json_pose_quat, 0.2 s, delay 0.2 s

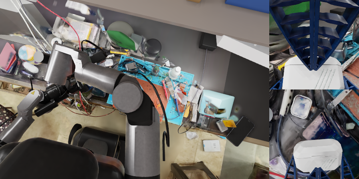R 365 89 112, 18 -12 -98, -70 -71 -4, 0. L 368 88 71, 71 -70 -9, -70 -71 0, 61. Camera 233 -138 942, 12 2 -99, 24 -97 1
{"right": {"position": [0.365, 0.089, 0.112], "rotation": [0.020, 0.920, -0.378, 0.103], "gripper": 0.000}, "left": {"position": [0.368, 0.088, 0.071], "rotation": [0.257, 0.683, -0.280, 0.624], "gripper": 0.061}}

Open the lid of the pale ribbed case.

{"right": {"position": [0.366, 0.084, 0.100], "rotation": [0.003, 0.928, -0.358, 0.106]}, "left": {"gripper": 0.019}}
